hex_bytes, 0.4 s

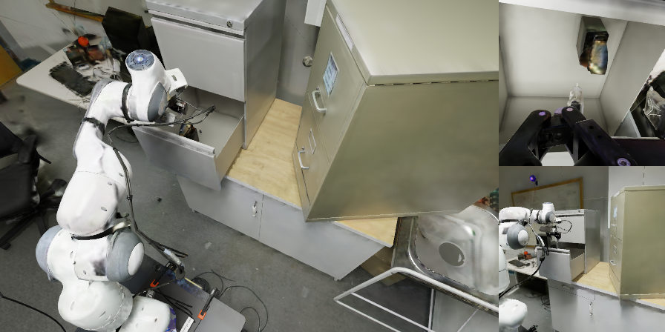R -291 700 744, -4 91 42, -96 -15 23, 60. Camera 1104, 0 82 57, 100 0 0

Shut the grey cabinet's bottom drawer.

9B67306B87767346F0468
